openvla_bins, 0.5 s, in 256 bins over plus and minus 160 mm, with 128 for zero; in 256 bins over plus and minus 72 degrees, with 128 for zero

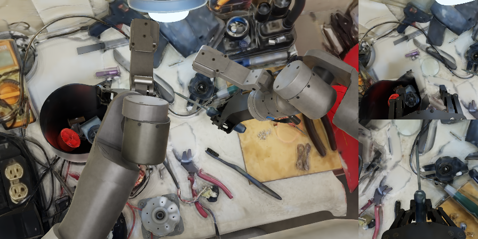R 77 -10 936, -43 13 90, 47 -82 34, 17. L -94 -50 850, -18 -25 95, 97 10 21, 61. Camera 965, 0 -31 -95

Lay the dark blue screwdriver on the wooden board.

213 154 135 124 157 163 0 221 119 190 134 133 118 254
